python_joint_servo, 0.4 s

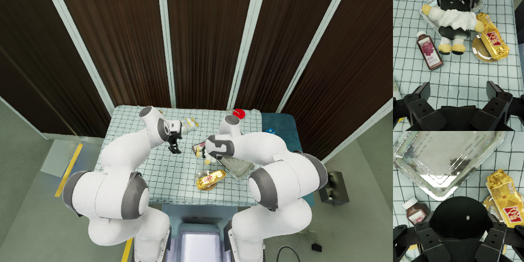R joints 11 -5 6 -150 10 147 60, 414 -109 149, 1 9 -100, -100 9 0, 68. L joints -15 -15 6 -149 -33 134 60, 412 114 225, 0 -42 -91, -100 1 0, 85. Camera -155 31 1224, 55 -1 -83, 1 -100 2
right.servo_j([0.197, -0.080, 0.112, -2.624, 0.168, 2.574, 1.045])
right.gripper.move(0.068)
left.servo_j([-0.261, -0.256, 0.109, -2.608, -0.572, 2.338, 1.043])
left.gripper.move(0.085)

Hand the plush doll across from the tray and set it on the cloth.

right.servo_j([0.222, -0.050, 0.140, -2.568, 0.160, 2.543, 1.063])
right.gripper.move(0.028)
left.servo_j([-0.292, -0.184, 0.120, -2.575, -0.674, 2.357, 1.120])
